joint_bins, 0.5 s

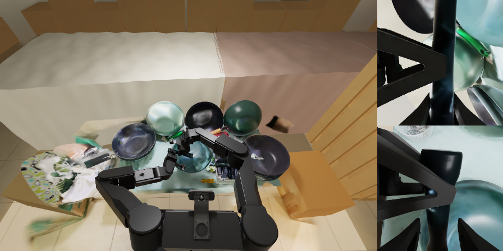R joints -79 1 90 -51 -79 48 58, 491 120 178, -12 42 -90, 99 14 -7, 44. L joints 59 -47 -93 111 -32 -11 -62, 487 165 190, 98 -9 -18, -13 42 -90, 21. Camera -107 37 1171, 64 2 -77, 2 -100 -1

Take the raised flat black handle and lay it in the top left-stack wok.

122 133 127 124 118 131 136 121 126 117 127 128 124 135 136 0
